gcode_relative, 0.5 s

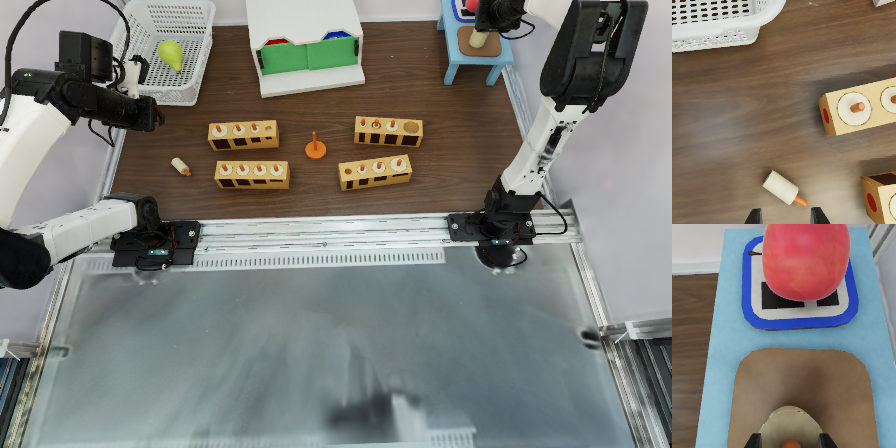R 508 -431 161, 66 -3 -75, -5 -100 -1, 27. L 216 365 171, 52 -9 -85, -17 -99 0, 23. Camera -291 -23 746, 39 -1 -92, -3 -100 0

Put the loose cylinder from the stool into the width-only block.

T1 G91 G1 X-0.1 Y0.3 Z4.0 A0.2 B-0.5 C0.1 S0.0
T2 G91 G1 X0.0 Y0.0 Z0.0 A0.0 B0.0 C0.0 S23.7
